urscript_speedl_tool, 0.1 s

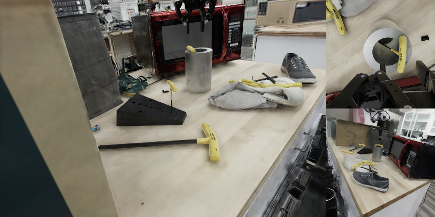R 105 77 704, -1 100 6, -99 0 -14, 50. Camera 303, -4 47 88, 100 9 0

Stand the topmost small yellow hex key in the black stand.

speedl(in_tool([0.003, -0.002, 0.002, 0.00, 0.00, 0.00]), a=5)
rq_move(111)
